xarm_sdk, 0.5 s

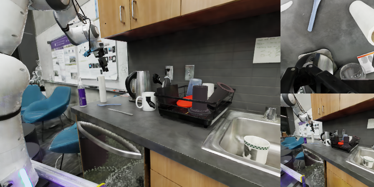R 688 115 365, 18 -19 -97, 68 73 -2, 88. Camera -178 -491 394, 91 36 -19, 36 -93 -3
arm.set_servo_cartesian([688.5, 115.2, 365.5, -179.0, 15.1, 137.5])
arm.set_gripper_position(846)

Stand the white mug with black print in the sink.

arm.set_servo_cartesian([645.3, 30.6, 357.1, -180.1, 14.9, 134.2])
arm.set_gripper_position(850)
